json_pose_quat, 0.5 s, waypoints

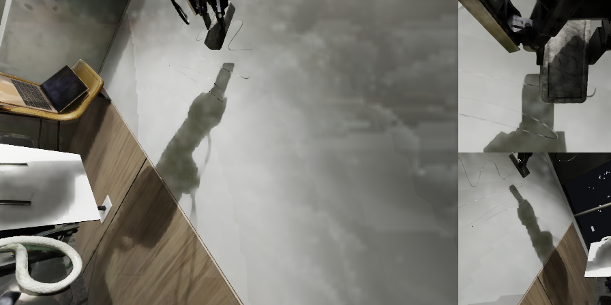R 546 33 657, 86 -16 -48, -2 -96 28, 50. Camera 170 -483 513, 83 50 -24, 55 -63 55
{"arm": {"position": [0.546, 0.033, 0.657], "rotation": [0.130, 0.859, 0.061, 0.491], "gripper": 0.050}}

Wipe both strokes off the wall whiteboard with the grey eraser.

{"arm": {"position": [0.634, -0.017, 0.662], "rotation": [0.181, 0.849, 0.094, 0.487], "gripper": 0.009}}
